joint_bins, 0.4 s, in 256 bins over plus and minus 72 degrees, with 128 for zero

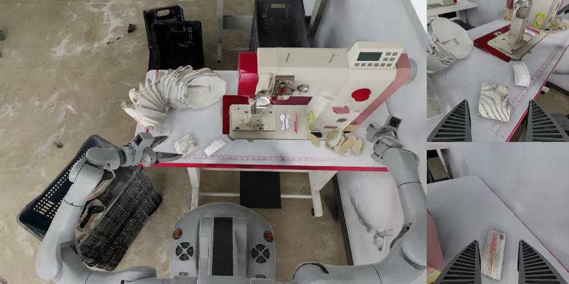R joints 47 -82 -120 -82 114 -34 -35, 663 -669 62, 64 -40 -66, -50 -87 4, 67. L joints 56 74 -10 -119 -59 61 -42, 541 216 94, 50 -60 -62, -77 -64 0, 98. Camera 1 11 1124, 48 3 -88, 3 -100 -2

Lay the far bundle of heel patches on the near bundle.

121 134 137 132 155 133 103 146 128 128 128 128 128 128 128 210
